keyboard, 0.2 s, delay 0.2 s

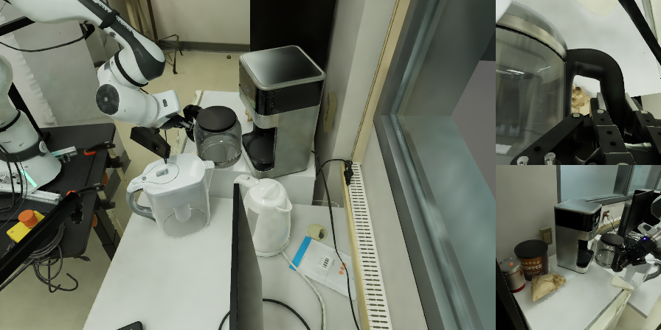R -194 688 872, 39 70 60, -83 -3 56, 20. Camera 967, 0 71 70, 100 0 0

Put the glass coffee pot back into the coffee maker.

> d11 f1 w2 q1 x19
